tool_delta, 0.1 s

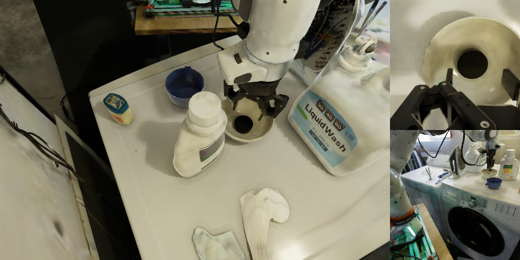R 123 525 323, -1 100 1, 87 1 -49, 61. Camera 595, -1 89 46, 100 1 0

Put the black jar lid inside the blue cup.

R500500523500500500499
